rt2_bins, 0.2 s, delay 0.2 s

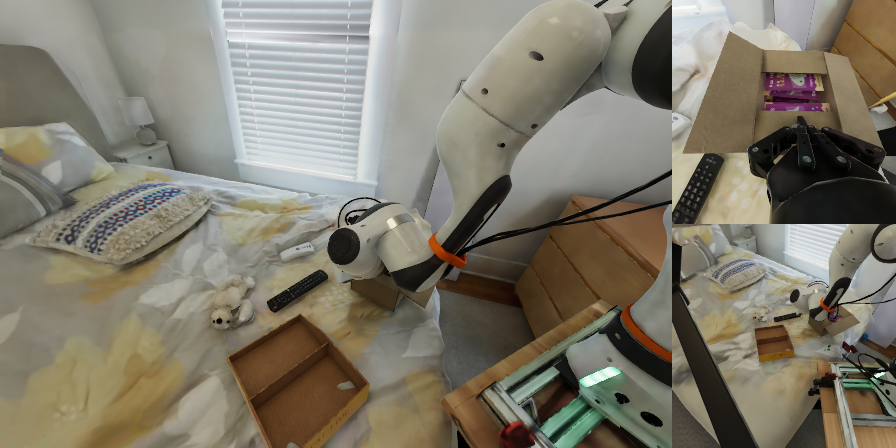R 454 242 93, 35 -61 -71, -86 -51 2, 0. Camera 26 615 624, 74 -36 -56, -42 -91 4

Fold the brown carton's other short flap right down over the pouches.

0 128 127 128 128 128 128 255
